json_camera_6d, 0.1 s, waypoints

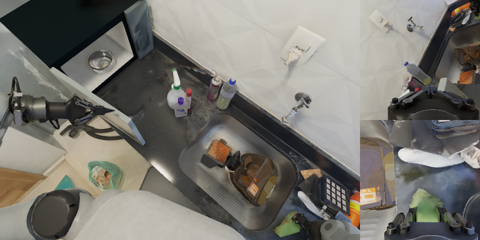R 477 415 811, 13 30 94, 72 63 -30, 36. L -214 -30 629, 87 -2 50, -15 94 30, 0. Camera 935, 0 -37 -93
{"right": {"position": [0.477, 0.415, 0.811], "rotation": [0.686, -0.715, 0.135, 0.716, 0.629, -0.302], "gripper": 0.036}, "left": {"position": [-0.214, -0.030, 0.629], "rotation": [0.477, 0.330, -0.815, -0.147, 0.944, 0.297], "gripper": 0.000}}

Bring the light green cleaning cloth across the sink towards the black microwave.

{"right": {"position": [0.475, 0.422, 0.817], "rotation": [0.686, -0.714, 0.142, 0.717, 0.628, -0.303], "gripper": 0.000}, "left": {"position": [-0.214, -0.031, 0.630], "rotation": [0.482, 0.330, -0.811, -0.141, 0.943, 0.300], "gripper": 0.000}}
